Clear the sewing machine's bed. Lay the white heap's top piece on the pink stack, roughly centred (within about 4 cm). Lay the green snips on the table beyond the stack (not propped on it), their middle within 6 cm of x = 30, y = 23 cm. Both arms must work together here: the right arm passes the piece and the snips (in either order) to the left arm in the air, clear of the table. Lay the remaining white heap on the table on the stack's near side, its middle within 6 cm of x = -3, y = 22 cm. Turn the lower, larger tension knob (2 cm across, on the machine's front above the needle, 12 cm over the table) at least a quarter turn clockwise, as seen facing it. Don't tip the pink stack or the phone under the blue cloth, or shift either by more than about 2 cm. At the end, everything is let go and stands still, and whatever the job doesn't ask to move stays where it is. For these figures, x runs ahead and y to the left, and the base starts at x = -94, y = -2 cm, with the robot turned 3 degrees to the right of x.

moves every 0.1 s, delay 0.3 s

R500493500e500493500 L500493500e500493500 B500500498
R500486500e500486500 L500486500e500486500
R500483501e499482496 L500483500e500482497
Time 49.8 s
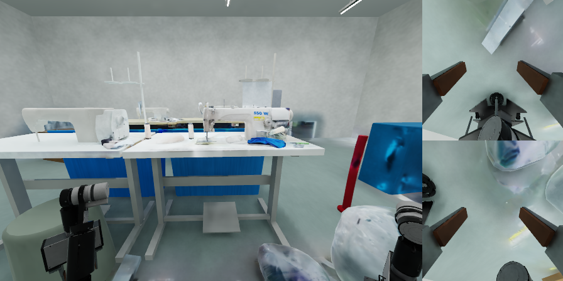C513 R620647317501600498578500563074e659640291 L383646344499600493576505565075e415638312 E500513

R500483501e498481490 L501483500e499480493
R500482500e498480489 L501482500e499479492
R500482500e498480492 L500482500e499479494
R500483501e498481489 L500483501e499479492
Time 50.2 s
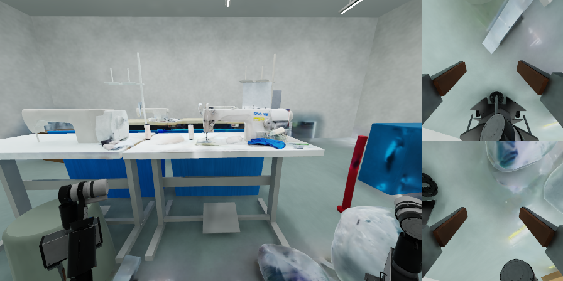C514 R619641317502600498578500562074e657635293 L382640347499600493576505564075e414634316 E500513

R500482500e498479489 L500482500e499478491
R500482499e498480491 L500482499e499479493
R500482499e498481494 L500482499e500480495
R500483501e498481491 L501484501e499480493
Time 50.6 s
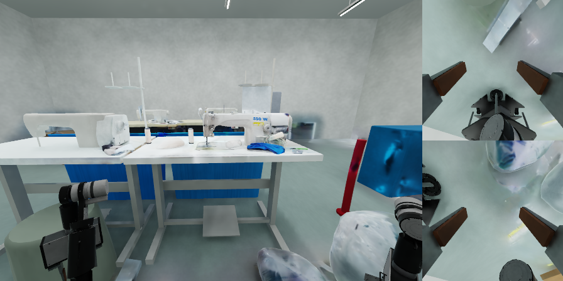C513 R621643318502600498577500564074e660637294 L384642343499600493575505566075e416635312 E500513

R500482500e498479491 L501482500e499479493
R500482500e499480493 L500482499e499479495
R500483501e498481490 L500483500e499480493
R500482500e498480490 L500482500e499478492
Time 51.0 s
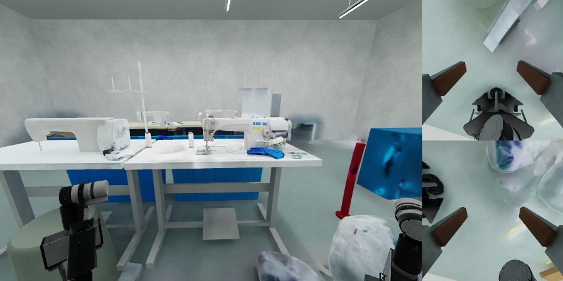C513 R621642318501600498578500563074e660636294 L385640347499600493576505565075e416634316 E500513

R500482500e498480492 L500482500e499479494
R500482500e499481495 L500482500e499480496
R500483501e498481492 L500483501e499480494
R500482500e498480491 L500482500e499479493
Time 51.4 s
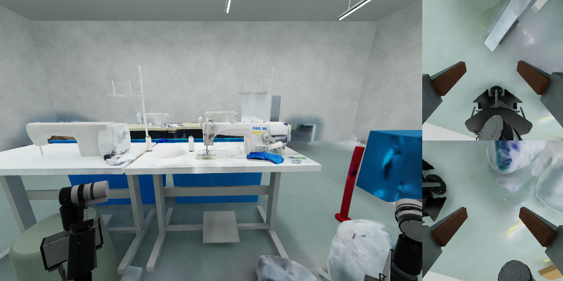C514 R621647314501600498578500563074e660641289 L384646343499600493576505565075e416640311 E500513

R500482499e499480494 L501482499e500480495
R500483500e498481491 L501483500e500480493
R500482500e498480491 L500482500e499479493
R500482500e498480493 L500482500e499480495
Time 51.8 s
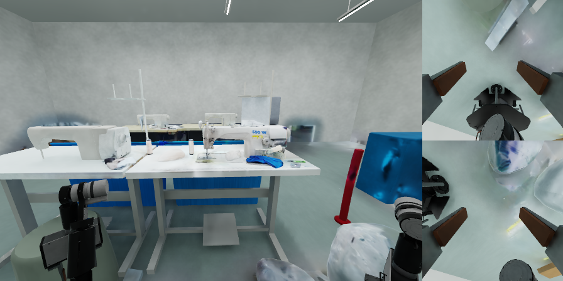C514 R622642317501600498578500562074e660635293 L385641347499600493576505565075e416634316 E500513

R500483501e498481490 L500483500e499480492
R500482500e498479490 L500482500e499478492
R500482500e498480492 L500482500e499479494
R500482500e499480495 L501482499e500480496
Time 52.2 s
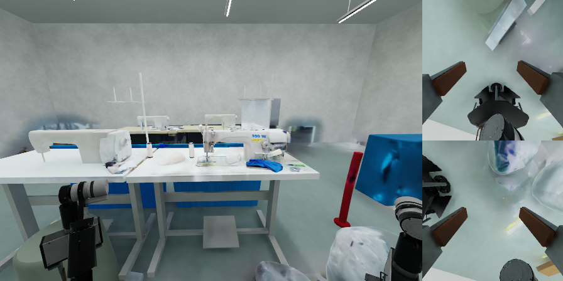C513 R619641313502600498578500562074e657635290 L382640344499600493576505564075e414633313 E500513

R500483501e498481492 L501483500e499481494
R500482500e498480492 L500482500e499479494
R499482500e499480494 L500482500e500480495
R500483500e498481491 L501483500e499480493
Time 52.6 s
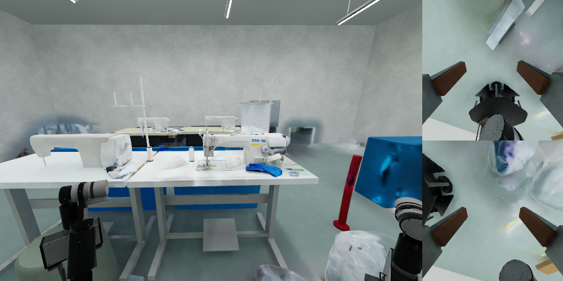C513 R619641316502600498578500563074e658635292 L382640344499600493576505565075e414634313 E500513

R500482499e498480490 L500482500e499479493
R500482500e498480493 L500482500e499479495
R500483501e498481490 L500483500e499480492
R500482500e498479490 L500482500e499478492
